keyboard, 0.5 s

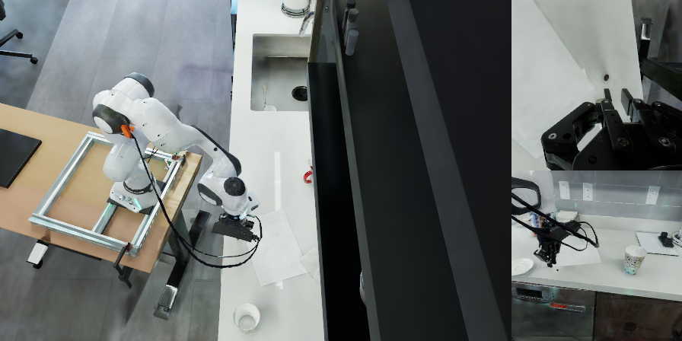R -74 1527 714, -2 100 1, -96 -2 27, 21. Camera 1570, 0 84 54, 100 0 0

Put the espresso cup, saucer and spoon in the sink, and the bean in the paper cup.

> x1
